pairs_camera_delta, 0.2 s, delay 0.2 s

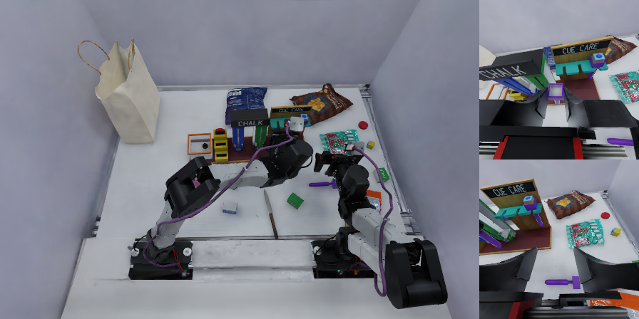R 321 -16 948, -4 -78 63, 99 3 11, 80. L 131 -82 933, -5 -76 65, 99 5 13, 31. Camera 954, 0 -49 -87

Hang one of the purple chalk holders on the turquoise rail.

R: position x=+0 y=+0 z=+0 | L: position x=+60 y=-21 z=+9 rotation rx=+5.1 ry=+7.7 rz=-7.0 grip=-13
